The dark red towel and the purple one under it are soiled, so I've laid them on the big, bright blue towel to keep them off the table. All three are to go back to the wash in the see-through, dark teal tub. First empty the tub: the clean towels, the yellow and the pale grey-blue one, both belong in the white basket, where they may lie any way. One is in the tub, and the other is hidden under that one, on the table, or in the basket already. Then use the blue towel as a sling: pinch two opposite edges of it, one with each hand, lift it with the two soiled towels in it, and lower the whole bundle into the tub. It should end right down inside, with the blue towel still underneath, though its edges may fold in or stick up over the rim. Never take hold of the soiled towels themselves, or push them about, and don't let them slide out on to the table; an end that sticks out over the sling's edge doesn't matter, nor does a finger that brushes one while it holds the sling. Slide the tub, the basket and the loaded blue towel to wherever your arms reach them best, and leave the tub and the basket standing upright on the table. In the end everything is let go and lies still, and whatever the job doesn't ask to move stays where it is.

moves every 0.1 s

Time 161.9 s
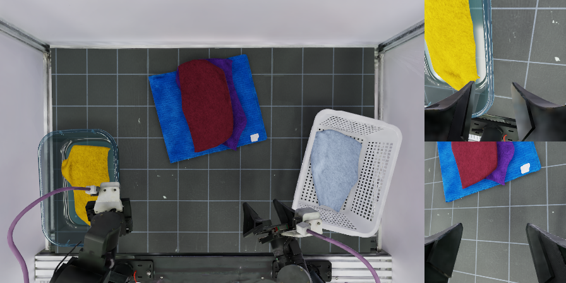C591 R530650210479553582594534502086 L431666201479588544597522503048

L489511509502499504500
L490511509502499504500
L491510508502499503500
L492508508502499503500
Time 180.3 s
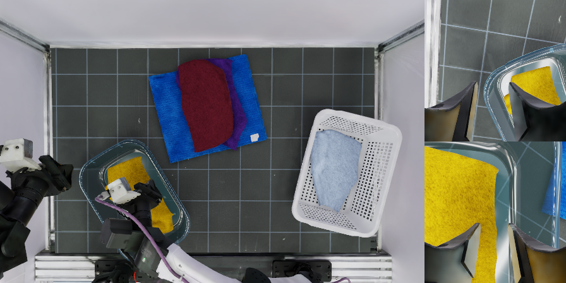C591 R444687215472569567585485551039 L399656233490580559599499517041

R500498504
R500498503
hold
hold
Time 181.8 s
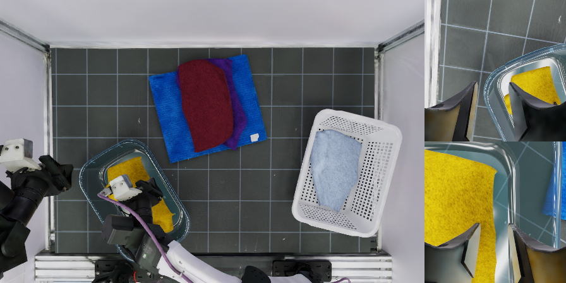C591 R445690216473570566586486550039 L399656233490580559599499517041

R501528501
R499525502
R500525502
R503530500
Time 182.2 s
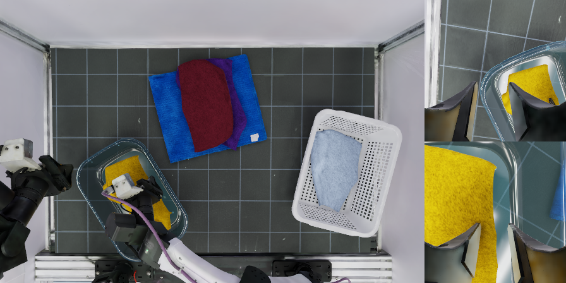C591 R443693216471567568586488549039 L399656233490580559599499517041

R506529498
R509529497498500495500
R511529496497500494485
R512528495497500493485
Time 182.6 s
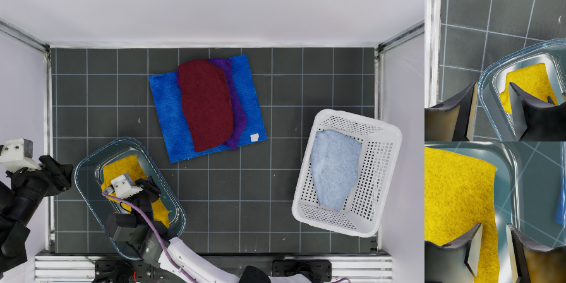C591 R442693217469565569587490549030 L399656233490580559599499517041

R513529496497500493489
R513529495497500493500
R513527495497500493500
R513527495497499493500
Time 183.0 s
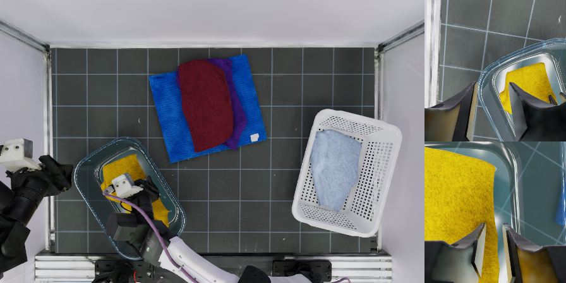C591 R442694217468565569587491548025 L399656233490580559599499517041

R514526494497499492487
R514526494497499492487
R514526493496499492488
R512525492496498492500
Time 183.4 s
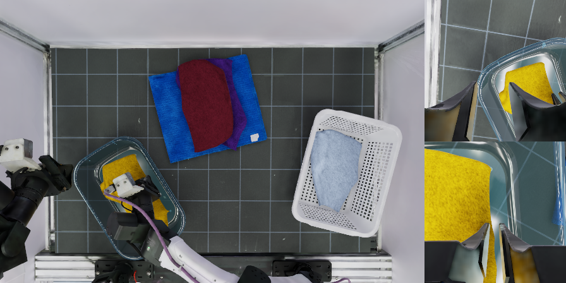C591 R442694218470564571588489547015 L399656233490580559599499517041

R511525492495498493500
R511525492495498493500
R511525491495498493485
R511525492495498493486
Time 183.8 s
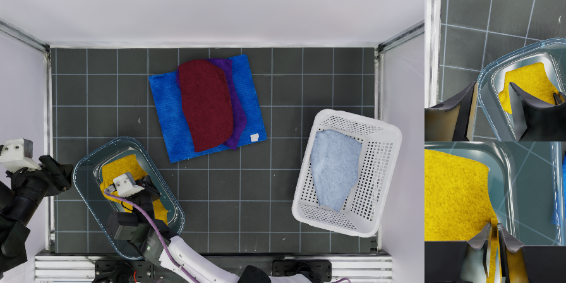C591 R443694218470564571588489547009 L399656233490580559599499517041

R510525491495498493491
R510524491495498493491
R510524491495498493491
R510524491495498493491
R510524491495498493491
R509519490495497494491
R508514489495497494491
R506505488494496496491
R504495487493495497491
R502482486493493499491
R499468485492492502491
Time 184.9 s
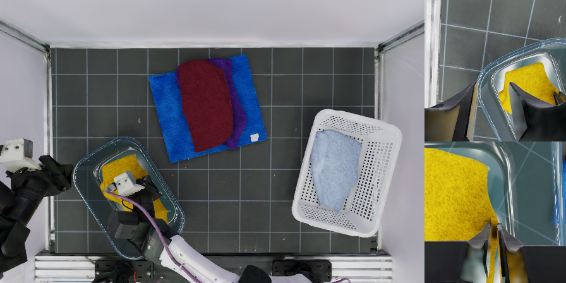C591 R443694218469566569587490548009 L399656233490580559599499517041

R497453484493492504491
R494437485495492507491
R490424487497493511491
R489427491500495512491
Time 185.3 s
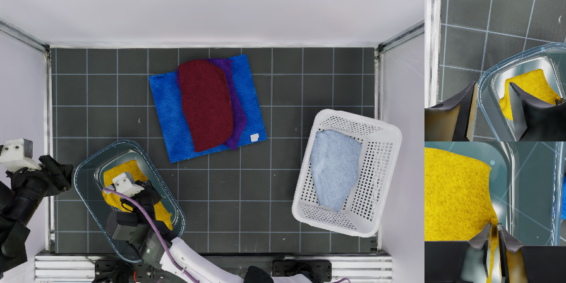C591 R444690215467572561584494554009 L399656233490580559599499517041

R487417494501495515491
R489428497502497514491
R490437498503498512491
R493446500504499511491
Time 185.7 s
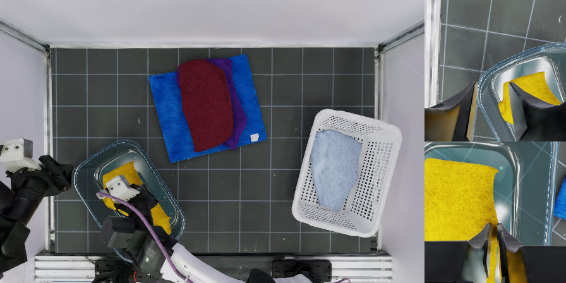C591 R442683213462572558583498556009 L399656233490580559599499517041

R494450501504499510491
R494450502505500510491
R494450501505500510491
R494452502505500510491
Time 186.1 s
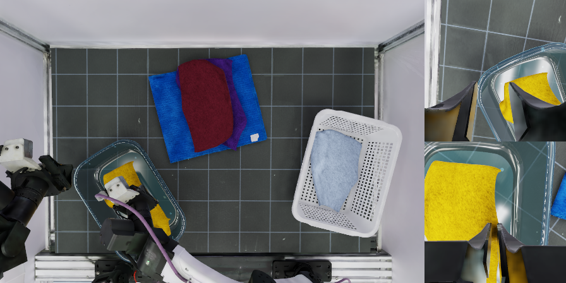C591 R442679213460571558583500556009 L399656233490580559599499517041

R495461502504500508491
R495475502503500506491
R495492502502500503491
R497505501
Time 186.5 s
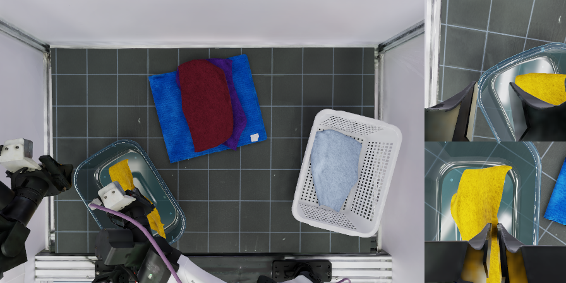C591 R441669213455566561582504556009 L399656233490580559599499517041

R497508501
R498508501
R498508501
R499508501
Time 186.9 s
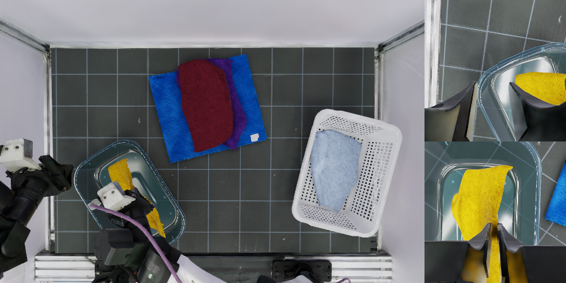C591 R440668214454565561582505556009 L399656233490580559599499517041

R500509500
R500510500
R501510499
R501511499499500497491
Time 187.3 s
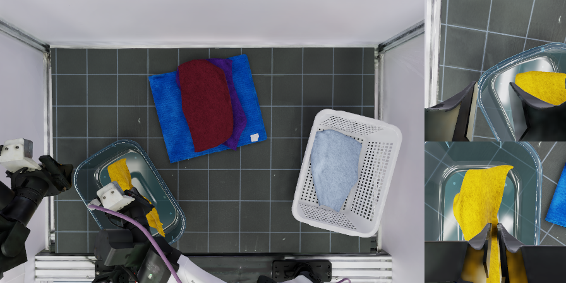C591 R440668214454564561582505556009 L399656233490580559599499517041

R502510499499500497491
R502510499499500497491
R501508499
R502505499
